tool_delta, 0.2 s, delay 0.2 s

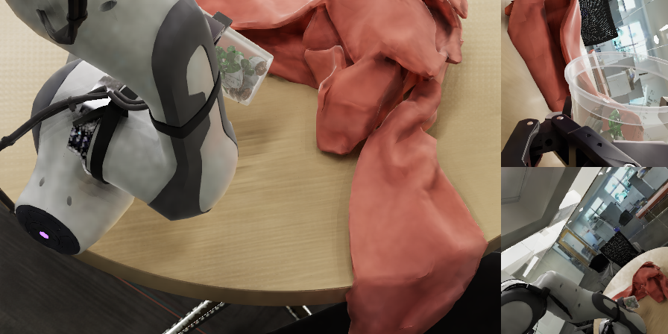R -41 652 770, 40 12 91, 36 -93 -4, 83. Camera 768, 1 75 66, 100 -1 0

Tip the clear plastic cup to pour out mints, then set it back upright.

R499499501500500500501
